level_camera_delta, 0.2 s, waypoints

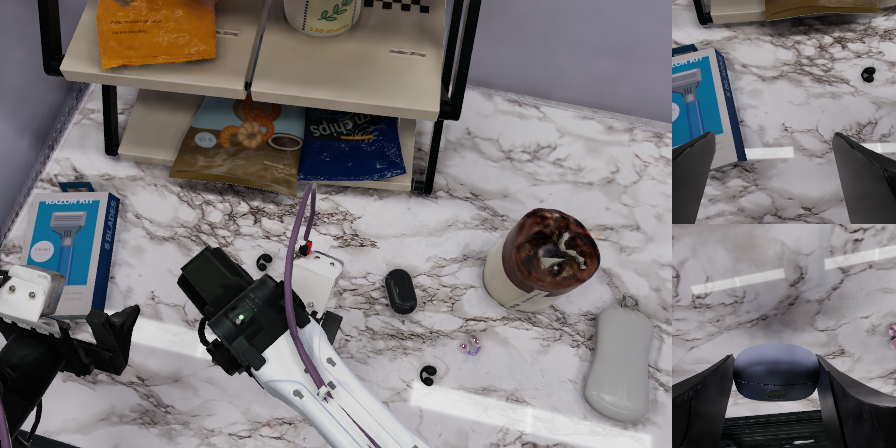R -65 715 112, 11 97 20, 92 -2 -38, 63. L -284 632 170, 24 35 90, 97 0 -26, 92. Camera 777, 0 92 39, 100 0 0

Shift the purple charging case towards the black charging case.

R504530516501510499459 L501500499501501500501
